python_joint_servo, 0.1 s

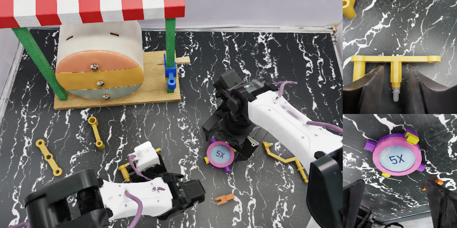R joints 27 107 80 -62 1 65, 287 -130 70, 3 -2 -100, -61 -79 0, 89. L joints -66 112 60 -50 -67 -104, 240 94 34, 81 44 -38, 48 -88 2, 38. Camera -7 10 853, 44 1 -90, 3 -100 0
right.servo_j([0.467, 1.874, 1.394, -1.087, 0.015, 1.136])
right.gripper.move(0.089)
left.servo_j([-1.157, 1.956, 1.048, -0.875, -1.163, -1.815])
left.gripper.move(0.038)

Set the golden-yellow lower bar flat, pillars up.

left.servo_j([-1.162, 1.989, 1.031, -0.840, -1.162, -1.814])
